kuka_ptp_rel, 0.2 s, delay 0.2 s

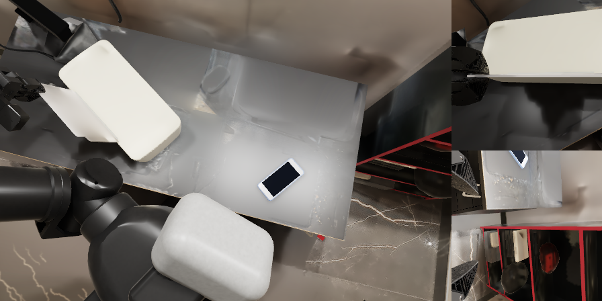R joints 32 -8 -59 -140 -1 43 78, 273 -443 208, 75 31 -59, 39 -92 2, 92. L joints 144 23 84 -112 -10 -37 -4, 34 632 276, 31 12 -94, -95 6 -30, 4. Camera 149 13 1102, 15 15 -98, 70 -72 0

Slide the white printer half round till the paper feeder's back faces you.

L: PTP_REL {A1 0.02, A2 -1.43, A3 -1.52, A4 -1.34, A5 0.55, A6 0.16, A7 0.02}
L: GRIP(0.0)
